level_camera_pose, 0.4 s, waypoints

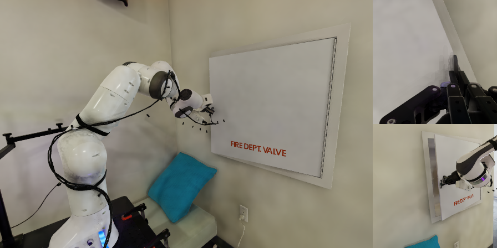R 154 185 1269, 47 40 78, -69 -37 62, 8. Camera 526, -1 20 98, 100 5 0
R539546567547540578431463562008

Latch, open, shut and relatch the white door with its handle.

R547547576555538574434465567000
